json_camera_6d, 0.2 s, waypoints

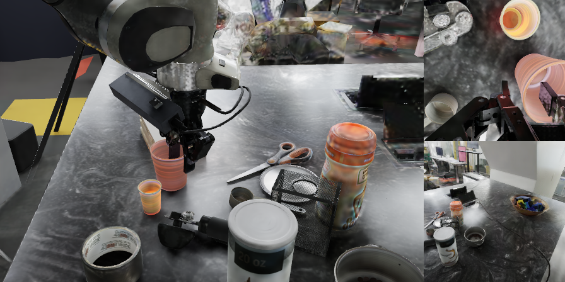R -56 36 750, -8 80 60, -66 -49 57, 40. Camera 494, 0 -85 -52
{"arm": {"position": [-0.056, 0.036, 0.750], "rotation": [-0.745, 0.355, -0.565, -0.663, -0.490, 0.566], "gripper": 0.040}}

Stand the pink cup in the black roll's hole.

{"arm": {"position": [-0.058, 0.036, 0.748], "rotation": [-0.745, 0.349, -0.568, -0.662, -0.492, 0.565], "gripper": 0.040}}
